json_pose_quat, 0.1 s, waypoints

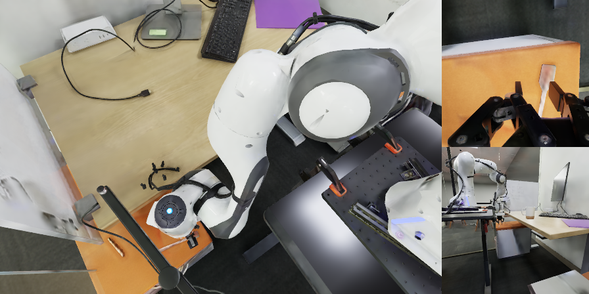R 317 464 -173, 4 -3 -100, -99 11 -4, 41. Camera 163 445 676, 37 -26 -89, -56 -83 1
{"arm": {"position": [0.317, 0.464, -0.173], "rotation": [0.005, -0.668, 0.744, -0.022], "gripper": 0.041}}

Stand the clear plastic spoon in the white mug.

{"arm": {"position": [0.302, 0.466, -0.169], "rotation": [-0.001, -0.649, 0.761, -0.005], "gripper": 0.040}}
